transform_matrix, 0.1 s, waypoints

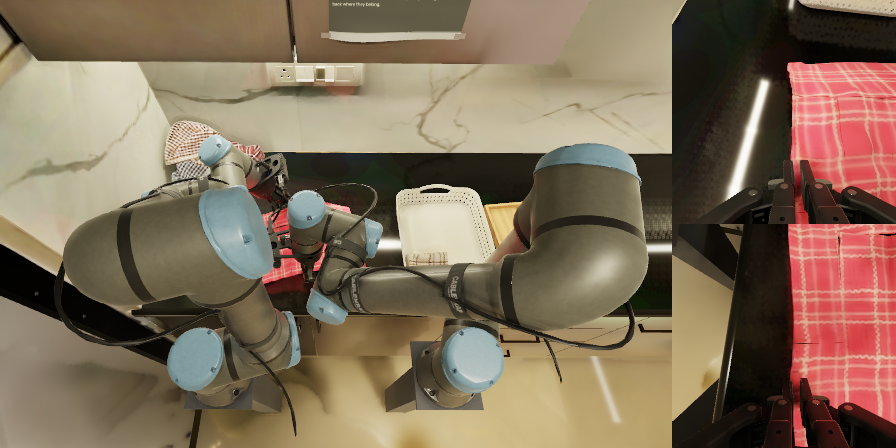R 251 77 87, 1 8 -100, 98 20 3, 9. L 461 131 88, 9 -51 -86, -98 -20 1, 9. Camera -136 2 996, 50 0 -86, 0 -100 1
right matrix: -0.202 0.979 0.012 0.251 0.976 0.200 0.081 0.077 0.077 0.028 -0.997 0.087; gripper: 0.009
left matrix: 0.173 -0.981 0.092 0.461 -0.838 -0.195 -0.509 0.131 0.517 0.011 -0.856 0.088; gripper: 0.009

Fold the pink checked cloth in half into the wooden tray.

right matrix: -0.221 0.975 0.032 0.252 0.974 0.219 0.059 0.075 0.051 0.044 -0.998 0.123; gripper: 0.000
left matrix: 0.187 -0.977 0.106 0.463 -0.816 -0.215 -0.536 0.132 0.547 0.013 -0.837 0.124; gripper: 0.000
